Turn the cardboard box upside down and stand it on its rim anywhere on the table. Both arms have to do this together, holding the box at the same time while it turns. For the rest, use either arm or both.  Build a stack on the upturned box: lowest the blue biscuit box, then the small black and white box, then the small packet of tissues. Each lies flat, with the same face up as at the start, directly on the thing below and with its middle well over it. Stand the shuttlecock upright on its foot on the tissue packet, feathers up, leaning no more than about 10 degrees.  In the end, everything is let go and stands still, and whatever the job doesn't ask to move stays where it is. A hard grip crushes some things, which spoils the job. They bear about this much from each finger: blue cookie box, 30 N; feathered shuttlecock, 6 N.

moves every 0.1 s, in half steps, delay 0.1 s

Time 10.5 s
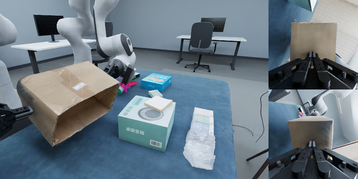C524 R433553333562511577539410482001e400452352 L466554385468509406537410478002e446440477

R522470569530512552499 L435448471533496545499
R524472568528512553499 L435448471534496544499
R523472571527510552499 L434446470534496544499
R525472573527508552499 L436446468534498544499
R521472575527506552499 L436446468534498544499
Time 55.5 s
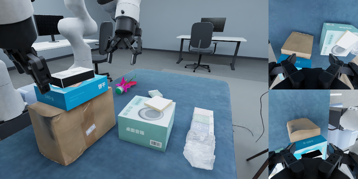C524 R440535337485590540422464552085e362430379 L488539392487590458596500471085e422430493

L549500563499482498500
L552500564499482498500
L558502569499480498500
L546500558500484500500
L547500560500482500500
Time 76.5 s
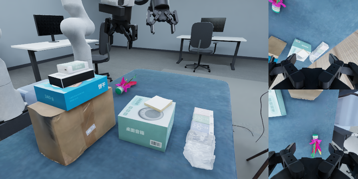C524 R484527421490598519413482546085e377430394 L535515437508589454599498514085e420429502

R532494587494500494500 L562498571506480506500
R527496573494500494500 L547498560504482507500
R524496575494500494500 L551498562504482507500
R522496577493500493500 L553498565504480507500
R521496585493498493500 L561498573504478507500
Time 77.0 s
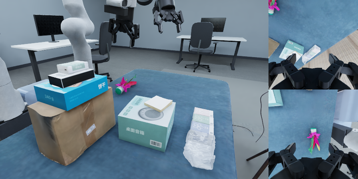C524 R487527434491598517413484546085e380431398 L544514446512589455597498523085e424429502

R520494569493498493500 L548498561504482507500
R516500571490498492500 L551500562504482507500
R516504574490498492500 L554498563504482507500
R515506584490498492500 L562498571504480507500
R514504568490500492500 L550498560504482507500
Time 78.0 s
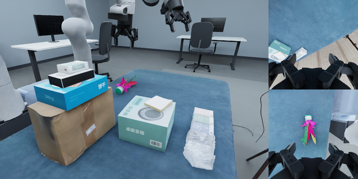C524 R486535461493599510411490543085e387434407 L562514463520588458592498539085e434431502

R517592522489498491500 L492498510504496507500
R514566510492498491500 L494498509503498505500
R511568505493498493500e528514510 L494498506
R509570503492498491500e528516510 L496498505
R508574502493498490500 L498498504
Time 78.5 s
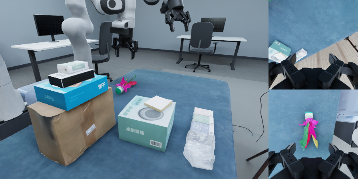C524 R487549465495600506410493542085e393438412 L561514464518590460592499540085e434431502

R509562499494498492500
R507558500494498492500
R510548501494498492500
R509542503494498492500
R509536503496498493500
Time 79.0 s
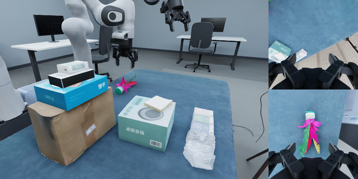C524 R487562465496600503409495541085e398441414 L561514464518590460592500540085e434431502

R508528504497498492500
R509522503497498492500
R508518504497498492500
R507516503497498492500
R508516504497498492500
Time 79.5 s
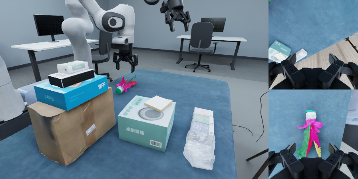C524 R487568464497600502409497541085e400443415 L561514464518590460592500540085e434431502

R508518504496498493500
R506512506497500495500
R506506506498500494500
R507500507498500494500
R509496506498500494500
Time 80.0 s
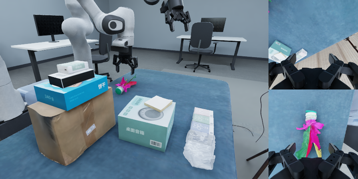C524 R487571464497600501409497540085e402444416 L561514464518590460592500540085e434431502

R507496507498500494500
R507496507498498494500
R507496507498498494500
R503498505
hold
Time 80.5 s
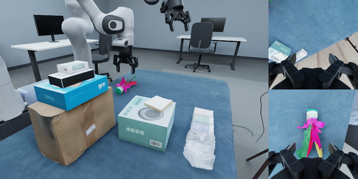C524 R488571465499600500408499540085e402444416 L561514464518590460592500540085e434431502

hold
hold
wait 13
R503528501
R506558501500502500500
R508580502
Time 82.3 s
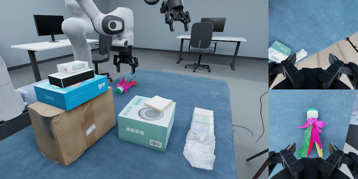C524 R488572465500600500408500540085e402445417 L561514464518590460592500540085e434431502

R508590502
R509584503
R509570506
R512554507
R513536508
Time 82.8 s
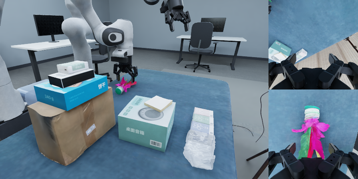C524 R488586464500600499408500540085e407450420 L561514464518590460592500540085e434431502

R514528510
R514524510
R514526510
R514528510
R513526508
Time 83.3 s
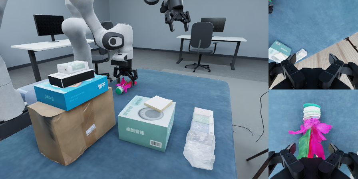C524 R488590464500600499408500540085e409452421 L561514464518590460592500540085e434431502

R513526508
R514522510
R514518510501502502460
R514514510501502502460
R513510508503502501460
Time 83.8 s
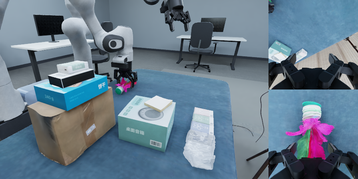C524 R488592464500600499408500540081e411453422 L561514464518590460592500540085e434431502

R513510508503502501465
R511508509501502502475
R510508508501502502484
R511512505500502500494
R509514503
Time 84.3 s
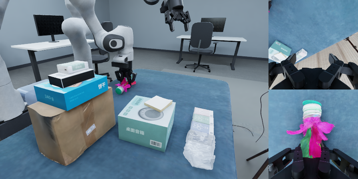C524 R488592465500600500408500540036e411453422 L561514464518590460592500540085e434431502

R508514504
R508514504
R508514504
R508514504
R508514504
R508514504
R508514504
R508514504
R508514504
R508514504
R508514504
R508514504
R508514504
R508514504
R508514504500502500487
R508514504500502500487
R508514502500502500490
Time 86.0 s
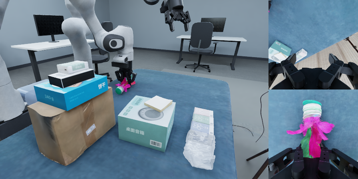C524 R488592465500600500408500540028e411453422 L561514464518590460592500540085e434431502

R509516499
R507516500
R507516500
R506516501
R504514502
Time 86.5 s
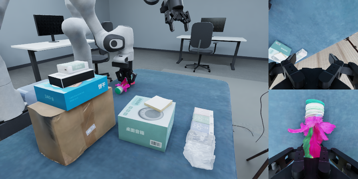C524 R489592465501600500409501541023e411453422 L561514464518590460592500540085e434431502

R504514502
R504514502
R504466502501502502500
R504416502503502501500
R504368502512506492500
R497328499522510486500
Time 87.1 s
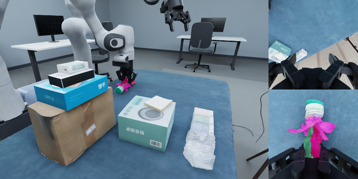C524 R490591465501600500409501541023e411453422 L561514464518590460592500540085e434431502

R483358497519508489500
R470354491523508487500
R464354490525508483500
R471348474532508479500
R474338455532508476500
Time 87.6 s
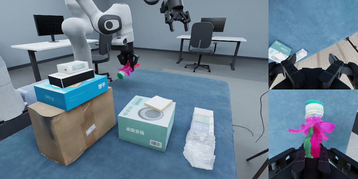C524 R494564466514598512413506549023e398441413 L561514464518590460592500540085e434431502

R480352417534508475500
R484368390533508473500
R481402385528506477500
R477428390523504477500
R475446401520504479500
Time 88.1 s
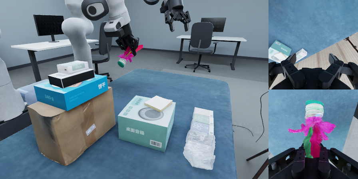C524 R498540451531590530419508558023e381432402 L561514464518590460592500540085e434431502

R475462430514500486500
R472462432514500486500
R472458432516500484500
R470452423519502482500
R468458437516500484500
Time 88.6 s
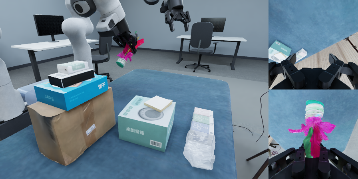C524 R498534435541583537423510563023e373430396 L561514464518590460592500540085e434431502

R462454439517500482500
R456452441518500483500
R452448436521500481500
R455454451518498483500
R452452453519498482500
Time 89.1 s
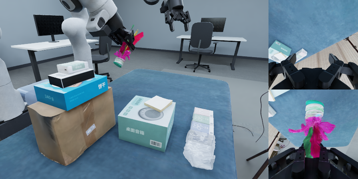C524 R496527419551576541428511568023e364429390 L561514464518590460592500540085e434431502

R450450454522498483500
R447448449524498482500
R450454461520496484500
R451452458522496483500e414512469
R449448457523496480500e411516471
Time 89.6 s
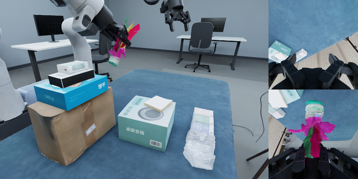C524 R492521406559567545433511573023e354430384 L561514464518590460592500540085e434431502

R449446445524498479500
R455452458521496481500
R451450458522496478500
R449446460523498477500
R444444453525498476500
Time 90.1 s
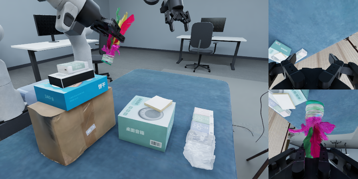C524 R487515393566557549436508577023e344432380 L561514464518590460592500540085e434431502

R451450466522498478500
R443448466520498477500
R439446466520498477500
R433444461521498474500
R439450473518496476500
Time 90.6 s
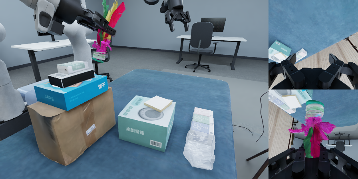C524 R481508380573546550441505581023e333435377 L561514464518590460592500540085e434431502

R432452473518496476500
R427452477519496475500
R423452475519496475500
R429454480516496477500e416546522
R435462488513496477500e426542523
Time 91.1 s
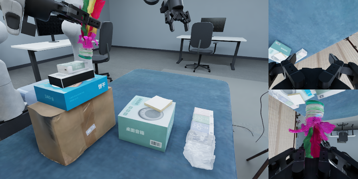C524 R472502369579533551445501584023e321441377 L561514464518590460592500540085e434431502

R442470496512496478500
R451480502511494481500
R456484506509494482500
R462484508506494484500
R465484512504494485500
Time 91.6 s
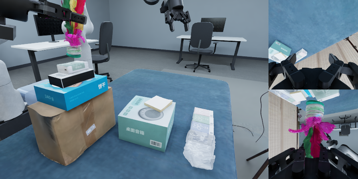C524 R464500363583524551448498585023e313445380 L561514464518590460592500540085e434431502

R468482514504492485500
R468482514503492483500
R470482513503492483500
R471484514502494484500e476516518
R476484518503492486500e481514518
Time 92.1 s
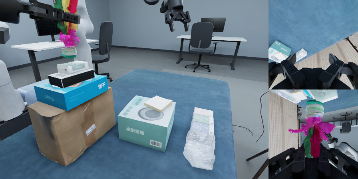C524 R461499360584520550449497586023e311446380 L561514464518590460592500540085e434431502

R480484523501492487500
R485484524499492488500
R486486526499492488500
R488486525499492488500
R488486525499492488500
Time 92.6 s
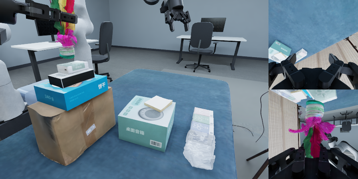C524 R460499360584518551449497586023e310447382 L561514464518590460592500540085e434431502

R490486521501494490500
R492488513500498493500
R494492506
R497496502
R501498502
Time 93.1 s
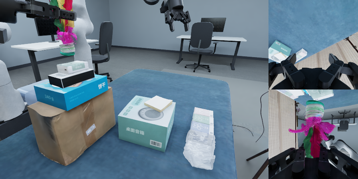C524 R458498363583515553446500584023e309448382 L561514464518590460592500540085e434431502

hold
R504502499
R503502498
R503502498
R503502498
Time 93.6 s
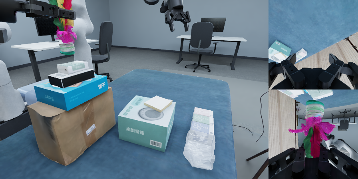C524 R458497363583514553446500584023e308448383 L561514464518590460592500540085e434431502

R503502498
R503502498
R503502498
R503502498
R503502498
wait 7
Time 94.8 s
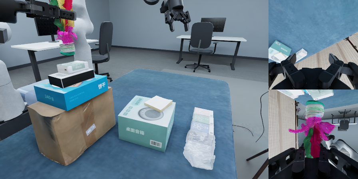C524 R458497363583515553446500584023e308448383 L561514464518590460592500540085e434431502

hold
R505514511
R507528522
R507538524
R505544526
R502538518
R499530510
